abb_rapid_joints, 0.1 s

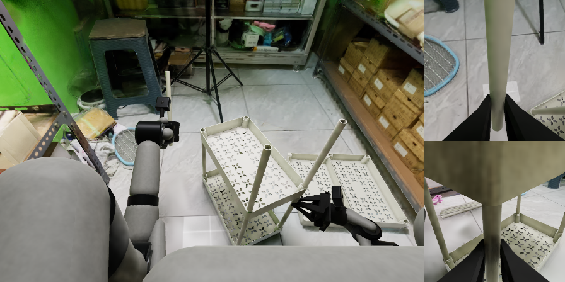R joints 25 41 4 -87 32 -35 -77, 381 -204 225, 36 93 -7, 93 -36 0, 14. L joints 3 4 2 -114 -3 60 -9, 618 210 310, 75 -5 -66, -6 -100 1, 14. Torso joints 99. Base. Camera 64 62 827, 70 -1 -72, 0 -100 1
T_ROB_R: MoveAbsJ [24.8,40.8,3.8,-86.6,32.3,-34.6,-77.2], vmax, fine, tool0;
T_ROB_R: g_MoveTo 14.3;
T_ROB_L: MoveAbsJ [3.2,3.6,2.4,-113.8,-3.2,60.5,-9.5], vmax, fine, tool0;
T_ROB_L: g_MoveTo 13.6;
Set_torso [99.3];
Set_base [0.0,0.0,0.0];

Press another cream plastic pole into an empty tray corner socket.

T_ROB_R: g_MoveTo 0.0;
T_ROB_L: MoveAbsJ [1.7,3.1,-0.4,-113.9,-3.2,57.0,-9.5], vmax, fine, tool0;
T_ROB_L: g_MoveTo 0.0;
